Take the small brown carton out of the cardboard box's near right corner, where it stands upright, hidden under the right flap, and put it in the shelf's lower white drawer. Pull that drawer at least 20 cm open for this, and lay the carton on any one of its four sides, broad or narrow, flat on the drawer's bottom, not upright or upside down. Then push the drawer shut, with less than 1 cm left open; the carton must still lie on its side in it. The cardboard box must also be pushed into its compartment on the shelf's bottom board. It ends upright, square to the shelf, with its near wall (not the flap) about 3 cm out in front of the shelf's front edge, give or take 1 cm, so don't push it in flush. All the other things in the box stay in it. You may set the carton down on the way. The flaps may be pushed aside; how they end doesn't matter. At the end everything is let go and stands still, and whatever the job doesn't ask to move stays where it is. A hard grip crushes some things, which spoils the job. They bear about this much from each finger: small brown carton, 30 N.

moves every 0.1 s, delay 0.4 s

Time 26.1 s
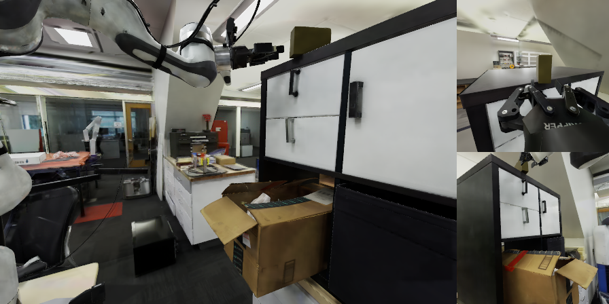C508 R545441424600491502502500400056e402453337

R487574492498498527491
R499577495497493524492
R509577499497488521500
R517578504497485518500
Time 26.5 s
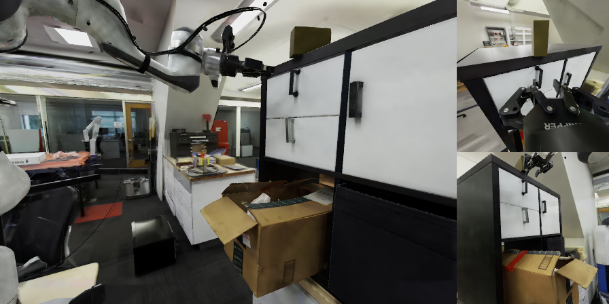C508 R538458422598519496496502400049e397452336

R522578506498483517500
R515555506499487512500
R508531505499491507500
R500509504499495503500
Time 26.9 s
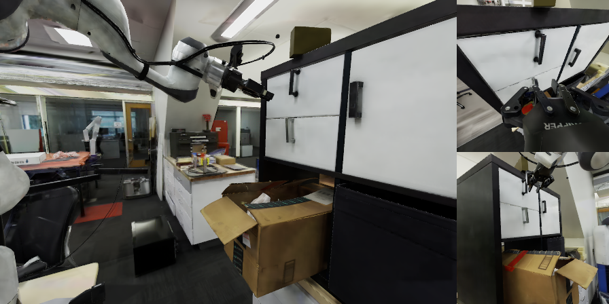C508 R539481421591542500500501400040e399453336

R495498504500496501500
R494495503500496500500
R494495503500497500500
R495496500
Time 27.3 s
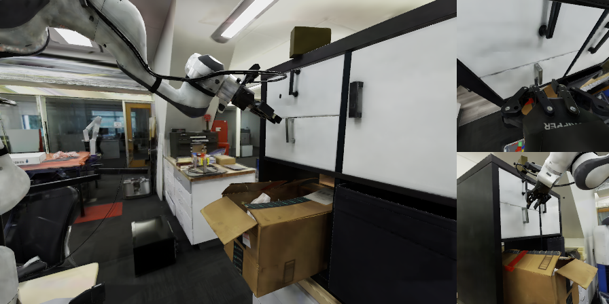C508 R545498421585552508510500400040e406454337

R496498498
R497500498
R497502498
R498503498
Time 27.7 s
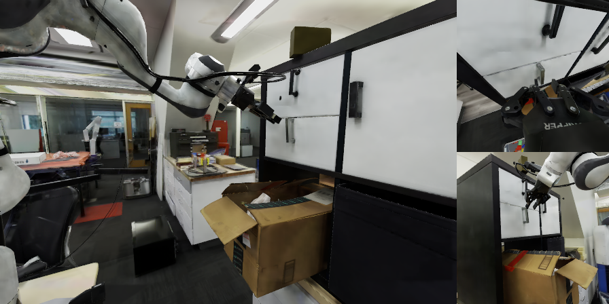C508 R544498423584553510512500401040e406454337

R499503498
R500501498
hold
hold
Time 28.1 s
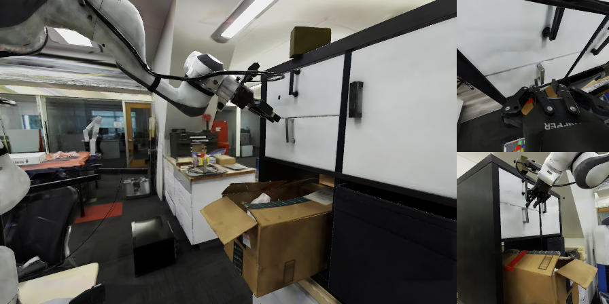C508 R544497423584553511513500401040e405454336

hold
hold
hold
hold
hold
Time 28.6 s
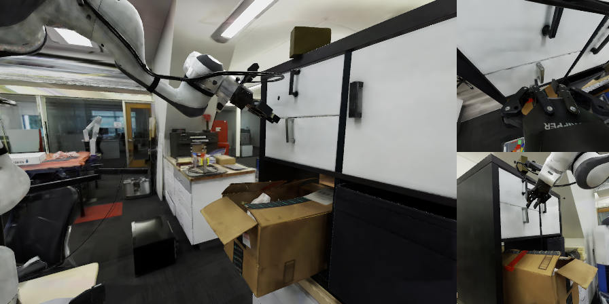C508 R543497422584553511513500401040e405453336

R508505502500500500494
R516509503500500500494
R523513504500500500495
R530516506
R535516509
R538514511
R531509512500500499466
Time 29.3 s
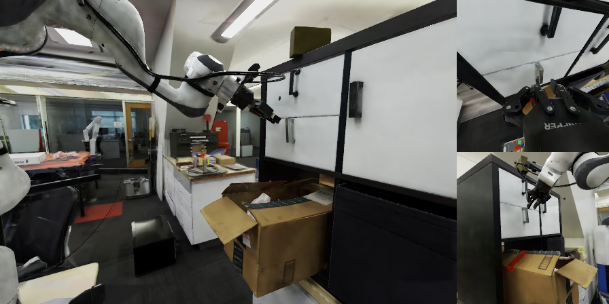C508 R544498421584553511513500401034e405454336

R523504511501500498466
R516499511501500498468
R513497507500500498477
R513497503500501498486
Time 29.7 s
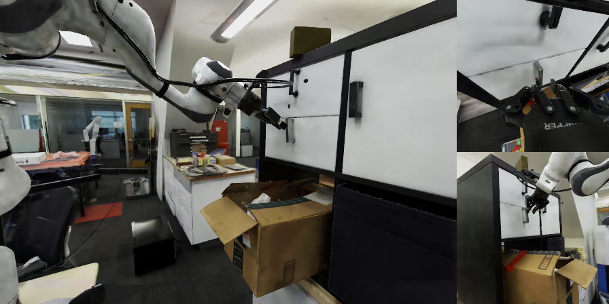C508 R550503421583554510513500401033e410455338

R515496499500502498495
R516496497500502498500e510504503
R516496498500502498500
R516496498500502498500
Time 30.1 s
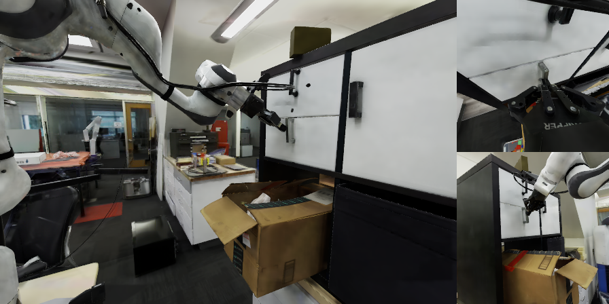C508 R551505424583555513515501401003e413456339

R516496498500502498500
R516496498500502498500
R516496498500502498500
R516496498500502498500
R505496492500502498500
R494496486500502498500
R477496477500502498500
R461496468500502498500
R444497464
R432499463
R426501461
R425503460
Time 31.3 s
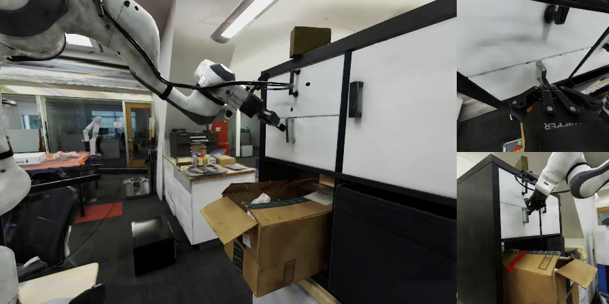C508 R550504421583554512514501401000e410455338

R425504459
R425504460
R426504461
R426504462
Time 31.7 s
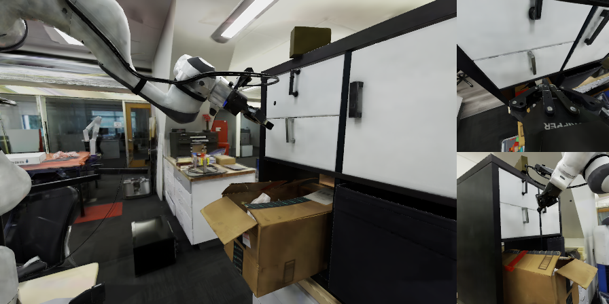C508 R538503414584553512514500401000e397452333

R433504466
R441504469
R458504477
R474505484
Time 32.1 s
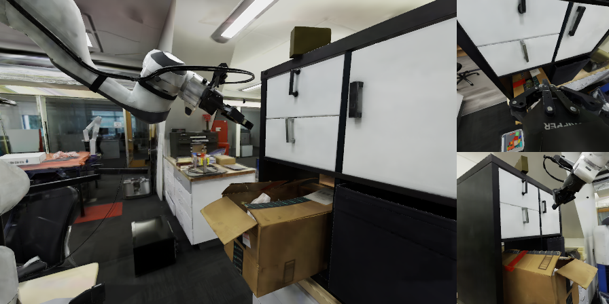C508 R517503403584553511513501401000e376452324

R485505491
R492505495497501501500
R495505497497500502500
R496504498497500501500
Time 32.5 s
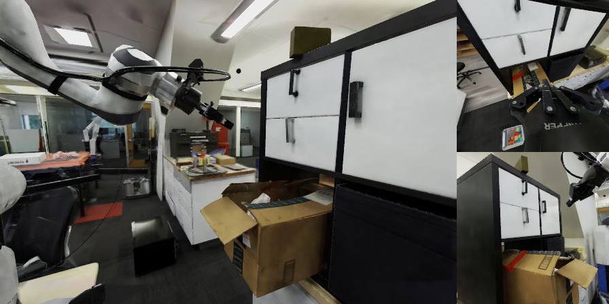C508 R503502396585552513513502401000e361456315

R496502499
R497501500
R498500499
hold
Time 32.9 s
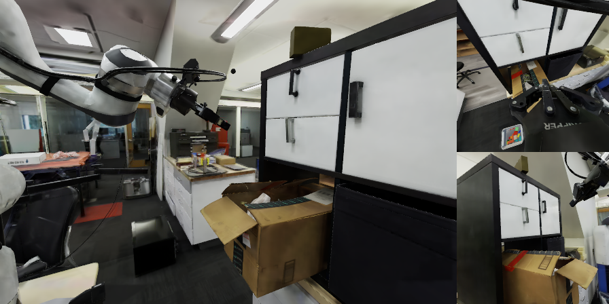C508 R501503394585552512513501401000e358458313

hold
hold
hold
hold
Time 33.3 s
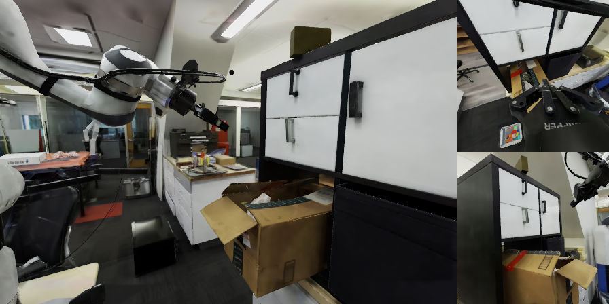C508 R500504394584553511513500401000e358458313

hold
R500500501500500500538
R500500501500500500538
R500500501500500500536
R500500501500500500527
R500500501500500500518
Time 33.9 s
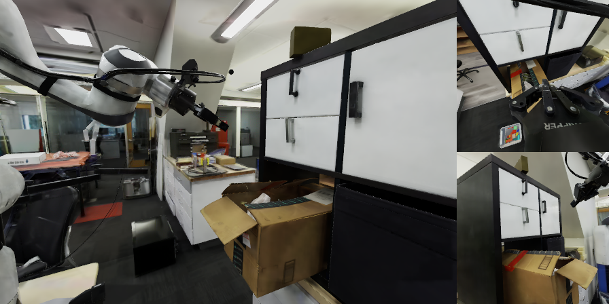C508 R500504394584553511513499401001e358458312

R500500501500500500510
hold
hold
hold
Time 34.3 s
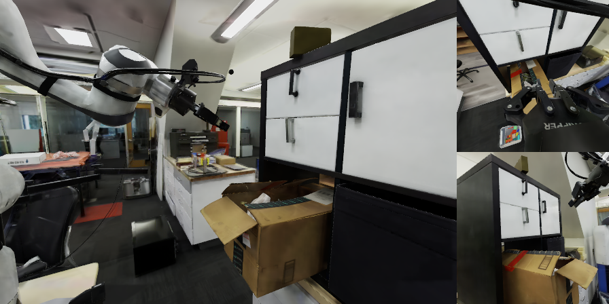C508 R500504394584553511513499401032e358458312

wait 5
R491489499
R481478497
R478460498
R479445498
R492432500501500499507
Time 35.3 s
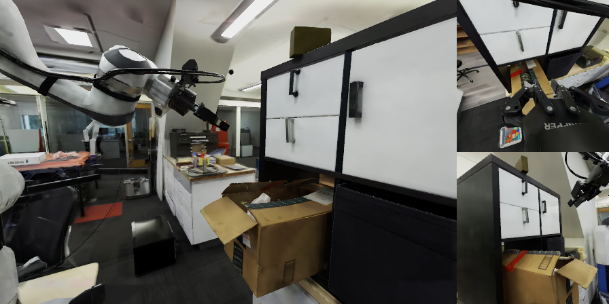C508 R500504394584553511513500401038e358458312

R505426503500500500507
R516423506500500500506
R523423510
R530426516499500500507
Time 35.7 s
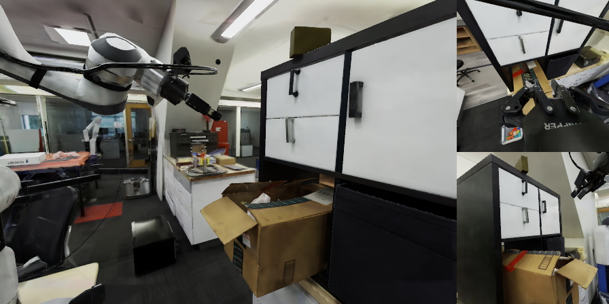C508 R493494395584553511513500401039e355460307

R536429520499500500507
R545433526499500500507
R552436529500501499500
R560441533500502498506
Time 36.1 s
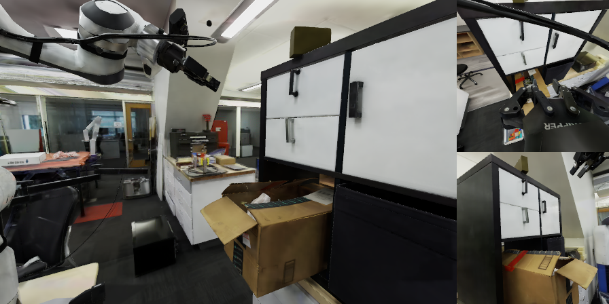C508 R494471395585552511513500401045e357460305

R566446535500503497506
R571450536500504496505
R575452536499505495500
R577453535499505494506
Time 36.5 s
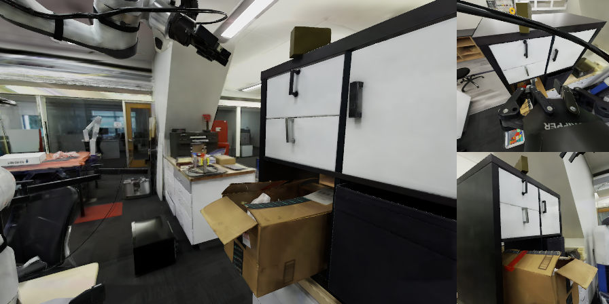C508 R502452400586550512513500401053e367455311

R578453536499506493506
R579453535499506493500
R579452535500506493500
R562464525500505494500
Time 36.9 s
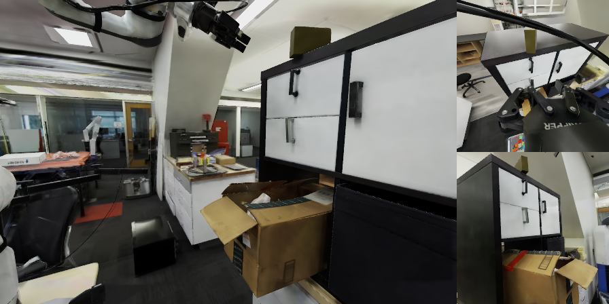C508 R517439410587548511512501401059e383452323

R545475514500503496500
R529484505500503497500
R517487499500502497500
R511489497499502497500
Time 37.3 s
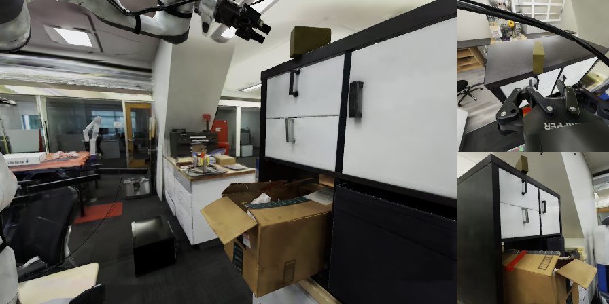C508 R535428419590544508508500400065e401453336

R510492496499502498500
R509496497
R508498498
R506500499
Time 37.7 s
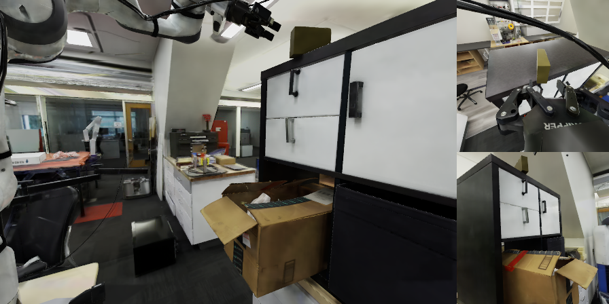C508 R541425423590542507507501400065e410456343

R503500500
hold
R498500500
R497500500
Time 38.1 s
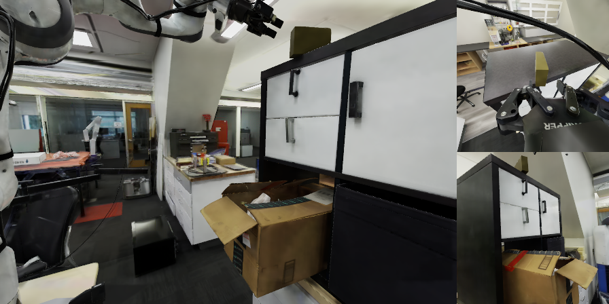C508 R544423422591541505506500400065e412457344

R498500499
R498500499
R498500498
R498501498
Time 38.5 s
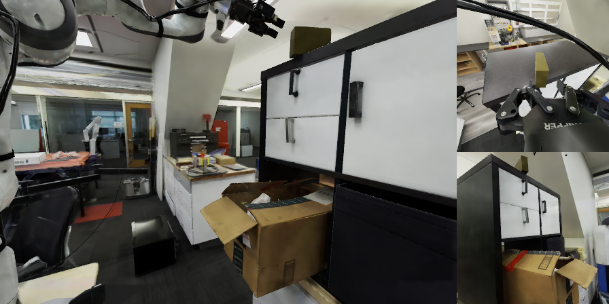C508 R544423422591541505506500400065e413457344

R498501498
R498501498
R492522497500500501494
R486544496499499503494
R481563496500499504487
R477572494501498504492
R477577492502498504493
R478579490502498503500
R484580489503499503491
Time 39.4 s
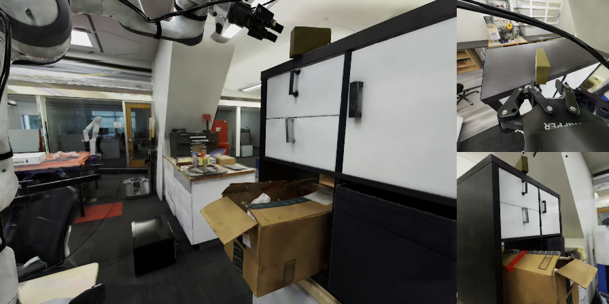C508 R543428422590543505506498400058e410456343

R489580490503499503491
R495579492503498503493
R500577494503498503500
R503575496504498502500
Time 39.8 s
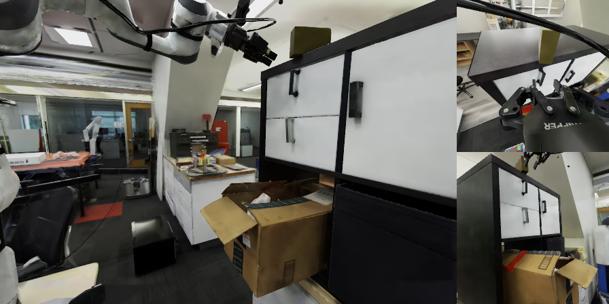C508 R539447423588547506509497400050e403453337

R504574497504498502500
R510566500504498502491
R517560503504498502491
R526547506505498502493
